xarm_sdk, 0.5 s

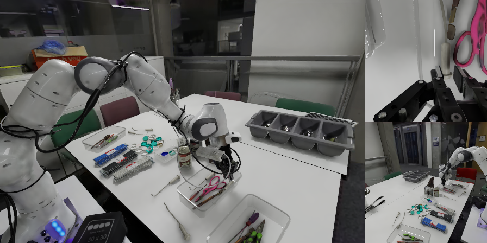R 599 -373 55, -1 -26 -96, 11 96 -26, 23. Camera 27 -674 627, 65 64 -41, 68 -73 -7
arm.set_servo_cartesian([599.1, -373.5, 55.3, -164.7, 1.0, 173.5])
arm.set_gripper_position(218)

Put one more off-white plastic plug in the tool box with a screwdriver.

arm.set_servo_cartesian([569.5, -312.8, 141.8, -169.3, 0.0, 173.1])
arm.set_gripper_position(226)
